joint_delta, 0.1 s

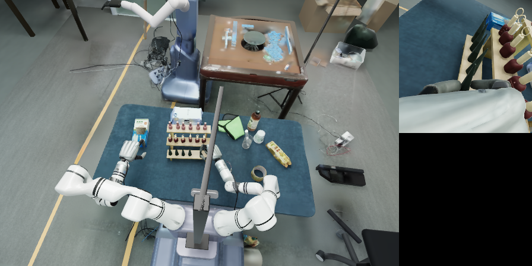R joints 44 -111 24 -81 -62 53 -18, 426 27 120, 2 80 -60, 93 21 31, 14, tips -2 103 116, -12 121 140, -19 82 91, -37 86 78, -52 84 64. L joints -15 -45 9 -124 86 94 16, 324 334 303, 46 -40 -79, 89 23 40, 26, tips -30 93 117, -27 116 153, -7 83 92, 3 93 75, 22 92 73. Camera -185 -1 1327, 54 4 -84, 10 -99 2

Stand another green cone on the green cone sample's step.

R549446548588529461562486t500500500 L500500500500500500500504t500500500i500499500
